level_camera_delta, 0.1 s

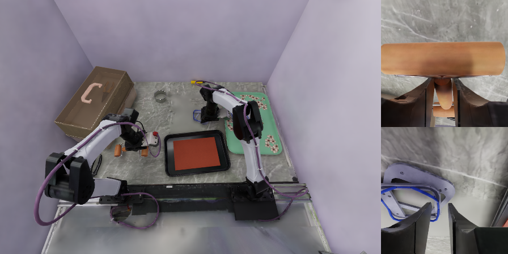R 95 838 540, 1 100 1, -2 1 -100, 26. L -247 771 331, 26 97 1, 6 -1 -100, 23. Camera 862, 2 86 50, 100 -2 0

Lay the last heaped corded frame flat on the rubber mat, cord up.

R499508503500499501501 L500500500500500500477
